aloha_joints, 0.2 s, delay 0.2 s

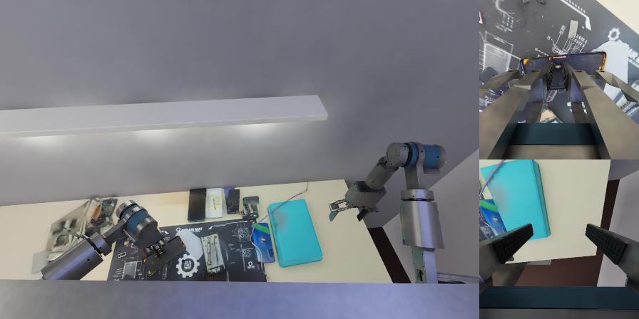R joints 124 -77 -88 -80 9 114 -6, 414 -387 191, -1 -1 -100, 1 -100 1, 92. L joints -90 -83 129 -88 -6 83 -72, 345 302 18, 0 0 -100, 56 -83 0, 16. Torso joints 223. Base. Camera 55 0 958, 64 -1 -77, 1 -100 2
[-1.571, -1.443, 2.243, -1.536, -0.105, 1.457, -1.253, 0.17, 2.163, -1.346, -1.532, -1.388, 0.165, 1.997, -0.099, 0.99, 0.223, 0.000, 0.000, 0.000]

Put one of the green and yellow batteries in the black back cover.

[-1.570, -1.443, 2.243, -1.573, -0.105, 1.486, -1.256, 0.17, 2.163, -1.346, -1.532, -1.388, 0.165, 1.997, -0.099, 0.99, 0.223, 0.000, 0.000, 0.000]
